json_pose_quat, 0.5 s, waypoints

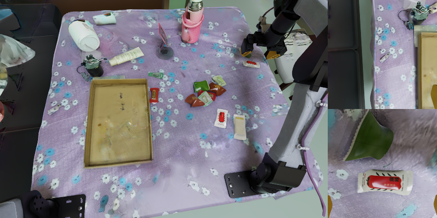R 463 -457 59, 6 -2 -100, -21 -98 1, 92. L 275 347 319, 49 -1 -87, -2 -100 0, 93. Camera 29 12 559, 41 -10 -90, -13 -99 5
{"right": {"position": [0.463, -0.457, 0.059], "rotation": [0.009, 0.994, -0.108, 0.033], "gripper": 0.092}, "left": {"position": [0.275, 0.347, 0.319], "rotation": [0.005, 0.967, -0.010, 0.255], "gripper": 0.093}}

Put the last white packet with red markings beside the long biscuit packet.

{"right": {"position": [0.456, -0.457, 0.008], "rotation": [-0.001, 0.993, -0.118, -0.008], "gripper": 0.093}}
